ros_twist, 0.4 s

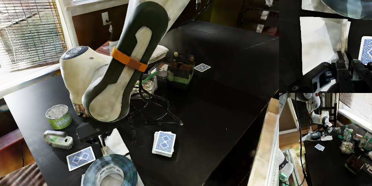R 558 273 31, -2 -2 -100, 41 91 -2, 9. Camera 200 500 546, 49 -63 -60, -80 -59 -4

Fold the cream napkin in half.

twist: {linear: {x: -0.001, y: -0.001, z: 0.001}, angular: {x: 0.00, y: 0.00, z: 0.00}}
gripper: {position: 0.000}
